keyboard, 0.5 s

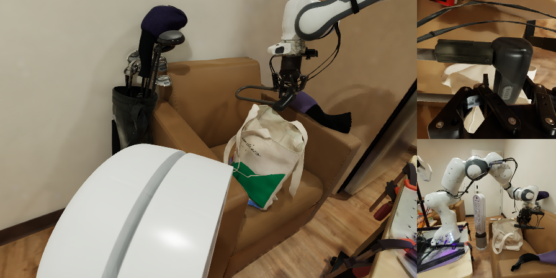R 359 348 802, 15 98 -15, 70 -21 -68, 54. Camera 486, 5 59 80, 100 -9 0

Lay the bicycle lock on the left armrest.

> a51 r19 s36 e2 j4 x23
